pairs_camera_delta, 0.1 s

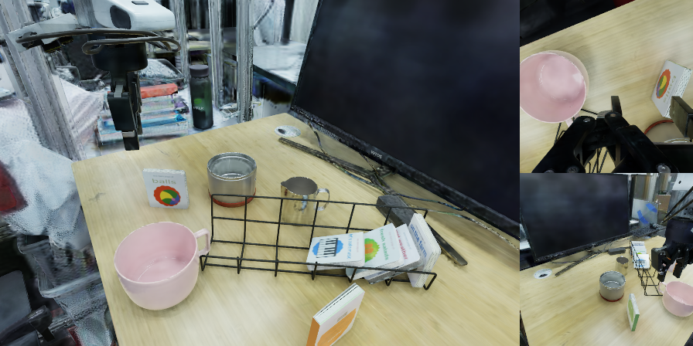R -212 -61 500, -8 84 53, -23 -54 81, 52. Camera 455, 3 -83 -56

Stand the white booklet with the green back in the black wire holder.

position x=+6 y=+14 z=+43 rotation rx=+0.0 ry=+8.2 rz=+3.9 grip=+1
